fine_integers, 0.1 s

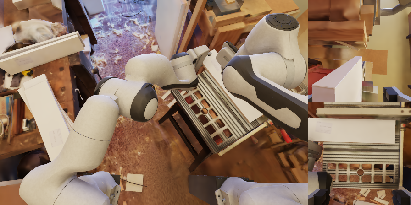R 400 -215 265, -1 -1 -100, -84 -55 1, 77. L 678 -207 21, 45 -88 -16, 10 -13 99, 61. Camera 72 62 852, 37 2 -93, 4 -100 0
40016,-21456,26548,27576,-14888,-32,7678,67788,-20678,2091,16905,4333,3195,6068

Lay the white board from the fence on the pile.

40031,-21456,26550,27591,-14891,-22,7794,67069,-18926,1925,16766,3038,2108,6247
